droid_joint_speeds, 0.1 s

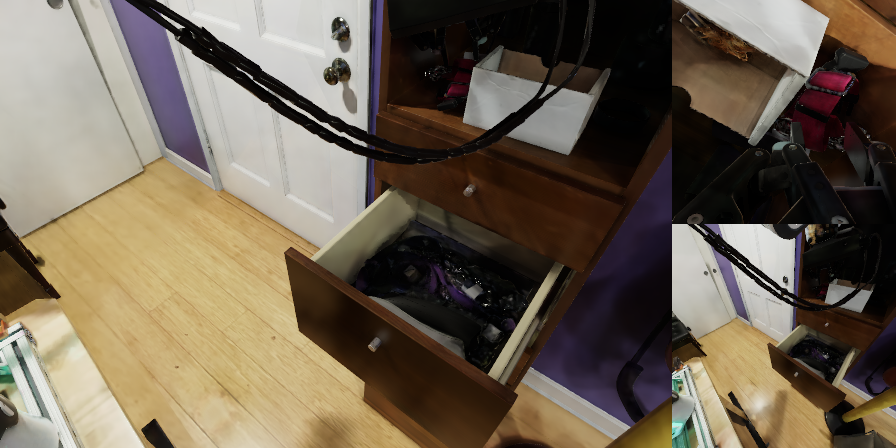R joints -17 15 2 -90 13 135 -60, 747 -170 78, 50 2 -86, -53 79 -29, 36. Camera 227 -467 316, 48 53 -70, 72 -70 -4

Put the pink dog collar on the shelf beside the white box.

[-0.05, -0.43, -0.02, -0.46, 0.08, 0.02, -0.11, 0.60]
